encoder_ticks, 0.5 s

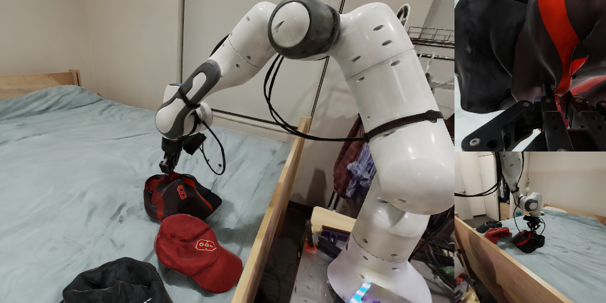R joints -12 37 2 -106 3 148 -25, 659 -110 92, 11 3 -99, -22 97 0, 12. Camera 163 505 573, 36 -83 -42, -89 -44 10
1917,2470,2066,846,2081,3736,1765,12

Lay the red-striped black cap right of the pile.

1904,2394,2070,842,2085,3662,1756,0
